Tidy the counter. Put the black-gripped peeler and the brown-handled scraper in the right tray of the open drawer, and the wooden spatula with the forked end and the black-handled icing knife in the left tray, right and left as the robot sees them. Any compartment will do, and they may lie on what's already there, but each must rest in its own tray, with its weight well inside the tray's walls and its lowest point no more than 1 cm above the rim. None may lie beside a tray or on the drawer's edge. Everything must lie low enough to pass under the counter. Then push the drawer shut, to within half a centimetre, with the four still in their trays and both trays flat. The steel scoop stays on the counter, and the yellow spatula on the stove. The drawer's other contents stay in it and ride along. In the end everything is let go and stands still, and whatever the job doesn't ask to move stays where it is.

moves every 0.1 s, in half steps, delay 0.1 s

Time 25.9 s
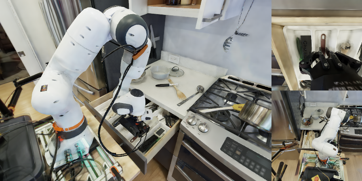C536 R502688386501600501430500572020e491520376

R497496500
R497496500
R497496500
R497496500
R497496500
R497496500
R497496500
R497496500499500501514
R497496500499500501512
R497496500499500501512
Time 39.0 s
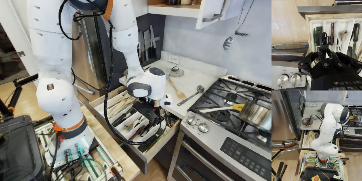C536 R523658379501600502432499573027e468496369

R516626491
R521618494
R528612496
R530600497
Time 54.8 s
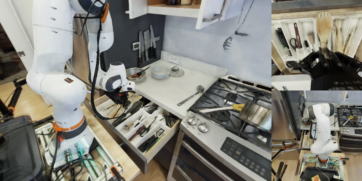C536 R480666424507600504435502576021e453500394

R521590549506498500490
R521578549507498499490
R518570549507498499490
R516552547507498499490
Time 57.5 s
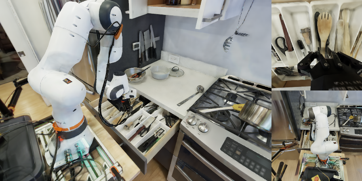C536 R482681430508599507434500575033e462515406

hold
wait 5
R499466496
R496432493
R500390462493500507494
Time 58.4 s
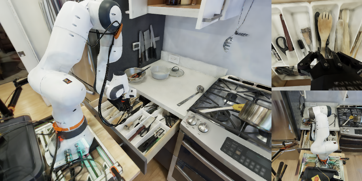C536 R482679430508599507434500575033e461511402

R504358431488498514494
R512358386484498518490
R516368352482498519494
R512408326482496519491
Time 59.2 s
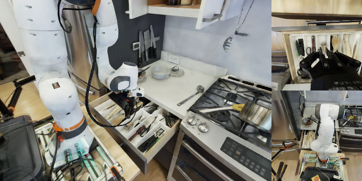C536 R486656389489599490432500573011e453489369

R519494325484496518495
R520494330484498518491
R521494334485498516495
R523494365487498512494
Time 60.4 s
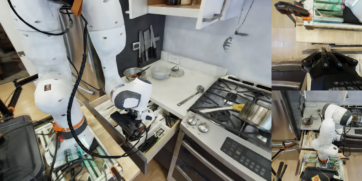C536 R488655349476594477430499571000e456488358

R513504496
R507504499
hold
hold
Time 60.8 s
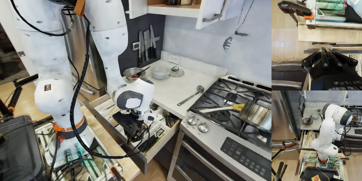C536 R490655348476594476430500571000e457489358

R497500503
R497498503
hold
hold
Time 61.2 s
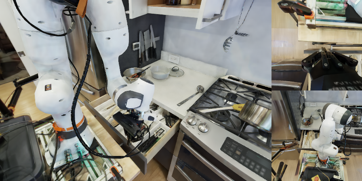C536 R490655348475594476430500571000e458489359

hold
hold
hold
hold
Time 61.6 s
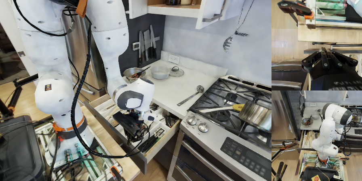C536 R490655348475594476430500572000e459490359

R494524500507502505500
R490550495512500510500
R489570494515500513500
R493584493518500513500
R498586491515498511500
R500584492514498509500
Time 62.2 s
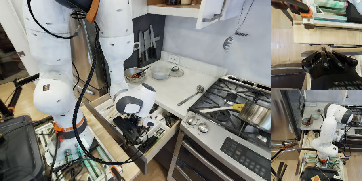C536 R487663347469593481431492572000e467494360

R511570503513498505500
R521558516513498502500
R540544534514500495500
R550532546515500489500
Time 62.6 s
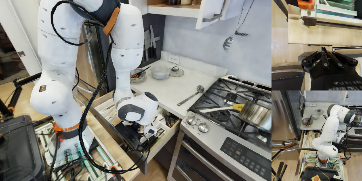C536 R487669347466593483431488572000e475499361

R570528564518502475500
R590528583523502463500
R619530608526502449500
R633532625529500440500
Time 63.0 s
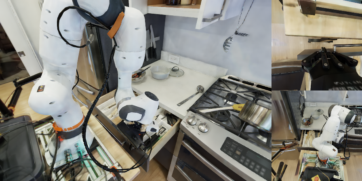C536 R495672355477597490431491572000e478502361

R639534630529500440500
R636538630529502443500
R631548624529504454500
R627556620528504463500
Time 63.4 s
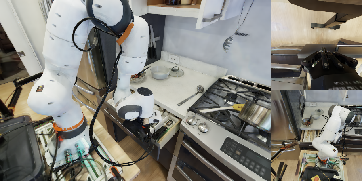C536 R511674370502600501429501570000e483506363

R628566616527504470500
R630570614529504473500
R631578616529504476500
R631582619531504474500
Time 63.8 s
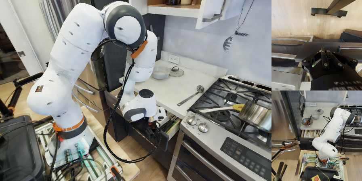C536 R528681387516598513429503570000e493519364

R630588617531504474500
R628592619531504474500
R621586614529504476500
R616578608528506477500
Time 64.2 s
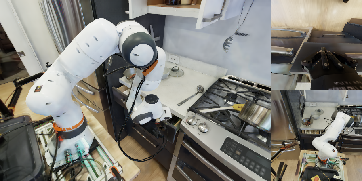C536 R541690399524595522429502570000e501532365

R604562595525506480500
R596548583522506483500
R574534568518506487500
R557524553515506489500
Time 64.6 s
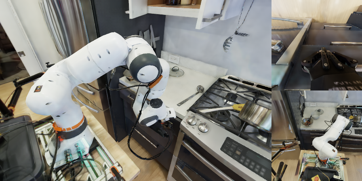C536 R555698413531590530429501570000e505546366

R544518539510504493500
R534514531509504495500
R522512521507504496500
R516512515506504497500
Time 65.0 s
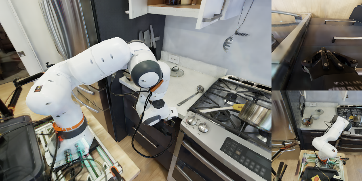C536 R560699416534589532429501571000e506550367

R511512512504504499500
R508512509
R508512509
R508512509
R508510509
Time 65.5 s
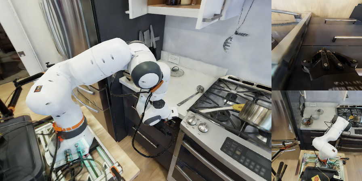C536 R561699417534588532430501571000e506551367

R508506509
R507502507
R504498504
R506494503
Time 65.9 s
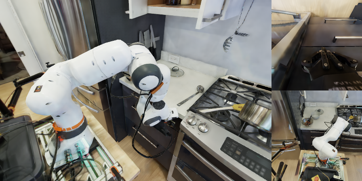C536 R561701418534588533430500572000e507553367

R506492503
R506492503
R506492503
R506492503
R506492503
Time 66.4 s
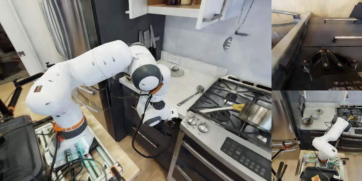C536 R561701418534588533430500572000e507553367

R506492503
R506492503
R506492503
R484484482499500501514
R461474460496500504506
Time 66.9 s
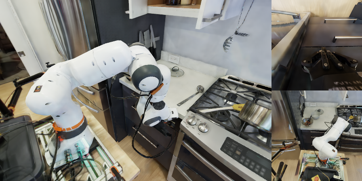C536 R561701418534588533431500572001e507553366

R430450436490500509523
R399430416485498516515
R375402400479498522540
R363380387476498524537
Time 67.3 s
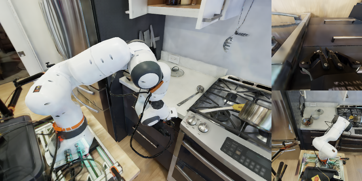C536 R556695414533589532431499572026e505545364

R369384390475498526540
R374396396475500526535
R399430414479502522526
R421460429482502516518
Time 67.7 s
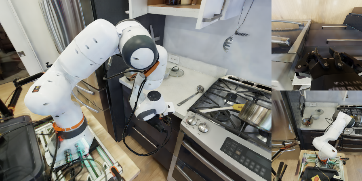C536 R547682407528592528430500571056e500530363

R437482441485502514509
R447496448487502512500
R454502453490502512500
R458502454488502511500
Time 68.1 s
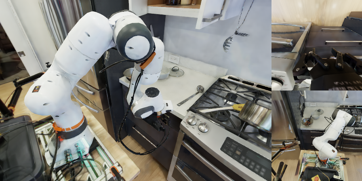C536 R542678403526593526430500571070e497523362

R466498463490502509500
R476494476493502507500
R486492491
R494494500
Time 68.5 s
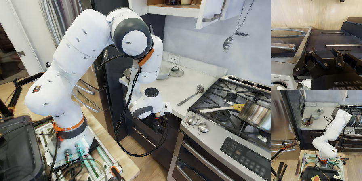C536 R538678398522595521430500572070e495520362

hold
R503504503
R504506502
R504506502
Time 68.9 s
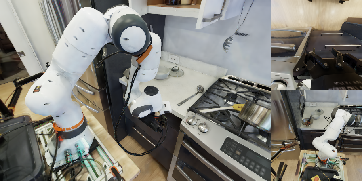C536 R537677398521595521431500572070e494519363

R504506502
R503506503
R503506503
R503506503
R503506503
R503506503
R506506503
R506504503
R506504503
R504502502
hold
